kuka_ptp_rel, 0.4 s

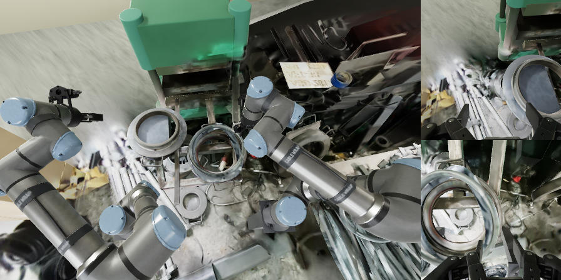R joints -43 -70 -108 -92 90 44, 336 -218 323, 0 0 -100, 4 -100 0, 51. L joints -45 -53 -110 -84 70 41, 377 446 436, 49 1 -87, 1 -100 -1, 87. Camera -85 -47 1090, 46 0 -89, -4 -100 -2

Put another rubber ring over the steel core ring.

R: PTP_REL {A1 -0.13, A2 -0.31, A3 -7.73, A4 8.15, A5 0.00, A6 -0.94}
R: GRIP(46.3)
